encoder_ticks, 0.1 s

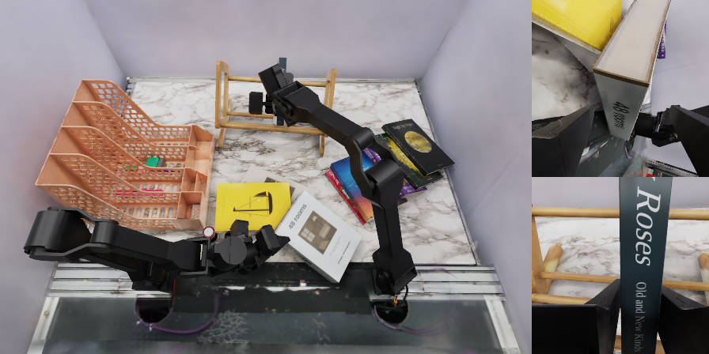R joints 37 123 108 -33 23 28, 496 -19 160, 73 5 -68, 2 -100 -6, 18. L joints -88 70 15 28 -20 -95, 69 -19 96, 37 -83 -42, 10 -41 90, 66. Camera -169 17 853, 50 0 -87, 1 -100 1
2469,3452,3275,1678,2311,2372,18,1043,2848,2223,2371,1815,964,66

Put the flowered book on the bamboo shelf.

2470,3481,3285,1699,2309,2401,0,1043,2848,2223,2371,1815,964,66
